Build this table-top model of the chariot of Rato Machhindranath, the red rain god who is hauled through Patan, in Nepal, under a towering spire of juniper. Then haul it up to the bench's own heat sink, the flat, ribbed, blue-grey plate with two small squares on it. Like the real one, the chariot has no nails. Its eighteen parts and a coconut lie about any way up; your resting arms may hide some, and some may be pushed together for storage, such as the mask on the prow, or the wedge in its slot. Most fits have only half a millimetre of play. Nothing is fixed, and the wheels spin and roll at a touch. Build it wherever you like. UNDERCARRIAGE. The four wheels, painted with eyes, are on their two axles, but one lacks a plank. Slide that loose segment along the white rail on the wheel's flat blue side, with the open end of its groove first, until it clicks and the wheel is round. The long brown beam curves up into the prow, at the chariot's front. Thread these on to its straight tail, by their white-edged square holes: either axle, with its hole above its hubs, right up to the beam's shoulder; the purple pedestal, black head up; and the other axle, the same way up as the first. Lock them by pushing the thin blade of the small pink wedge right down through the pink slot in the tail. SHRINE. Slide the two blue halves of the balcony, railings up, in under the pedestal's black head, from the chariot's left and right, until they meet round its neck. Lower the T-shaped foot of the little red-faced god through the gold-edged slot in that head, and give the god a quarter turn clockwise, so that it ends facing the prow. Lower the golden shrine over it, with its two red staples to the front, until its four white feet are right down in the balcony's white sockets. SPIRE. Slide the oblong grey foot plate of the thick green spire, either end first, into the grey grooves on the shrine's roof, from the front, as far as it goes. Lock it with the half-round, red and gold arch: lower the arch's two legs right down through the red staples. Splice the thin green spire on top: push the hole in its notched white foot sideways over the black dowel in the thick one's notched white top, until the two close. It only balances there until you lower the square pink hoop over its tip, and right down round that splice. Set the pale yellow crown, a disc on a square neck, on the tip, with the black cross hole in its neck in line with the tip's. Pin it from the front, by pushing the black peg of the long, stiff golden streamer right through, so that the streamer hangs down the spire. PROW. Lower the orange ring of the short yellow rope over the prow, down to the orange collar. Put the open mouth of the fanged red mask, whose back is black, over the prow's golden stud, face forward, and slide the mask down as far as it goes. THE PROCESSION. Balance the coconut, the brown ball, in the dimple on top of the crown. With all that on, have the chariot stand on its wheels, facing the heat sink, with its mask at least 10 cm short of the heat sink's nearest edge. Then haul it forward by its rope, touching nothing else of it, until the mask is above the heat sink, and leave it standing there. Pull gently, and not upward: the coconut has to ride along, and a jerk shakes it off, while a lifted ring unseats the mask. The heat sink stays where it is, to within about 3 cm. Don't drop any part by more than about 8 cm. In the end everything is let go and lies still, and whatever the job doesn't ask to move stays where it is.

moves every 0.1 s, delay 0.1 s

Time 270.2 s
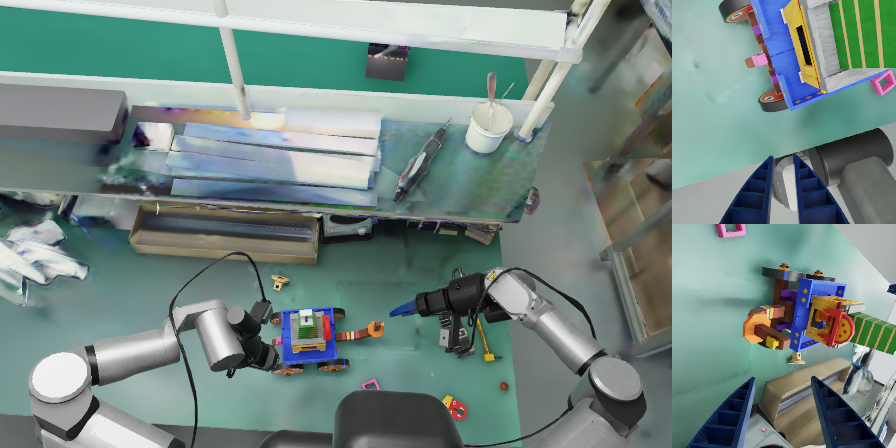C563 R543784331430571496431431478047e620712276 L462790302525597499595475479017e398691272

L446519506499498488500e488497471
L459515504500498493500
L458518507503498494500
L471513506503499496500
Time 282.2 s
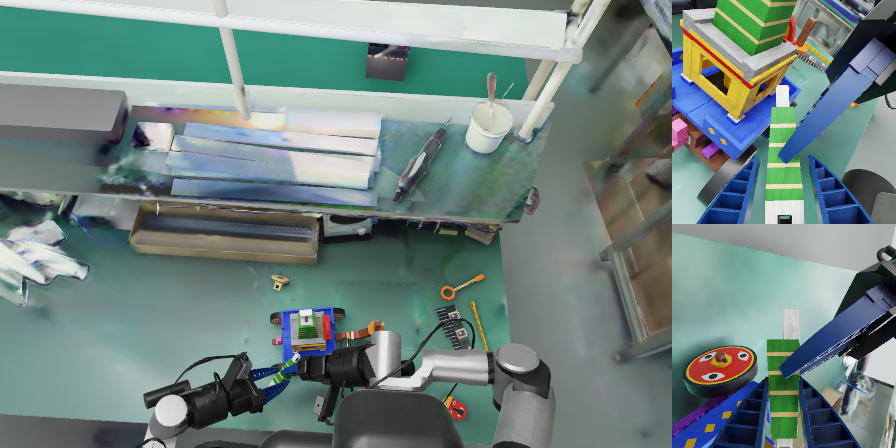C563 R475802298424565501435424497023e593737285 L475803296583542538555454430041e418751208

L495497498500500500530
L490495495500500500530
L482490493497499500519
L478485493495498499500e494491494
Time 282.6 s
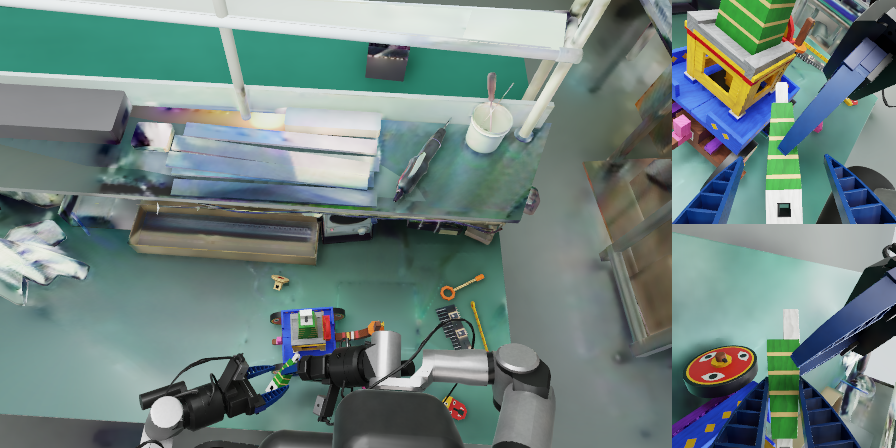C563 R475802298424565501435424497023e593737285 L472802295583542537555453431069e419751208

R502495497505496499490 L484482499486496497500
R505491495509493498490 L493481506477493495500
R509481492517486496490 L503479513471492493500
R513474491524480494490 L508480516467490492500
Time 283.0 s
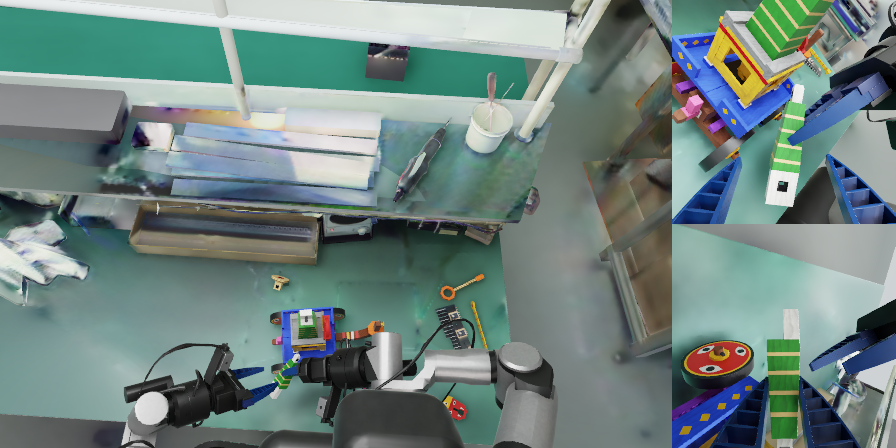C563 R476799297425566501435426485023e594734286 L467795295583546533556433451071e413747210

R513465495527475494490 L511482517466490491500e482497533
R514463500528473494490 L510484517466490491500e486499535
R513459509528472495490 L510486518466490491500
R512458513526472496490 L510487517466490491500
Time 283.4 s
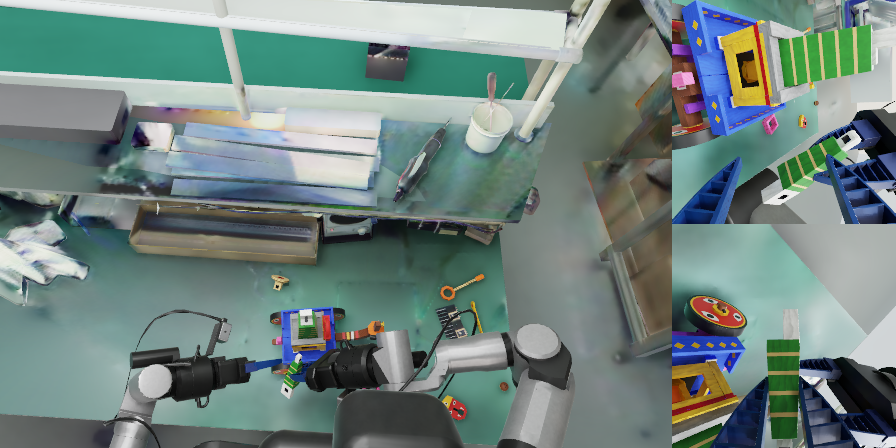C563 R481786296429570501445445437023e597718292 L470788302585547523549413501071e406745222

R511458520525473497490e500434507 L510489517466490491500
R507474516516484499490e500461501 L506494510481495495500
R506478518513487499490 L506494510480495495500
R506482512511487499490 L505496506484495496500
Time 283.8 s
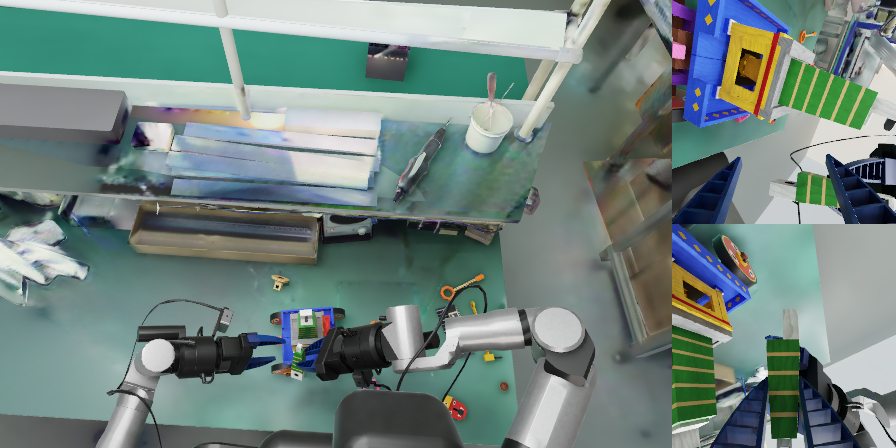C563 R484772301430571498470468410023e598697295 L473784308588545515536416541071e402744234

R505476522514486500490e506491496 L506495511480494495500
R505480517511488500490e509504496 L504498506484496496500
R505473523513485501490 L506496510480495495500
R504481516510488501490 L504498506485495496500
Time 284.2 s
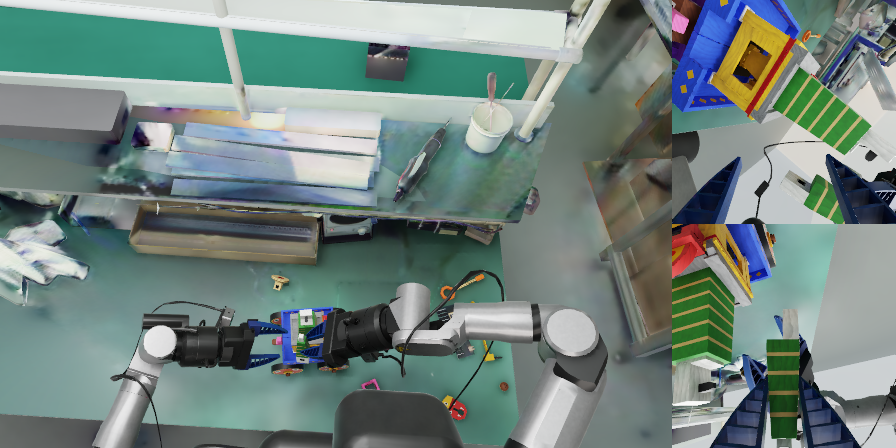C563 R486763307431572497491486401023e599693294 L475783311590542511525428564071e402744241

R502481523508490502490 L506498511481494495500e506506515
R504483524509488501490 L508498514469490492500
R501486524506494501490 L511496517466490491500
R500495516502498501490 L509498516468490492500
